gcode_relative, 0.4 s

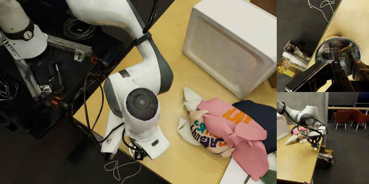R 691 -70 48, -1 0 -100, -50 87 1, 18. Camera 796 -225 751, -30 41 -86, 81 59 0

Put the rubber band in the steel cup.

G91 G1 X0.3 Y-0.8 Z-0.6 A0.0 B0.0 C0.0 S0.0
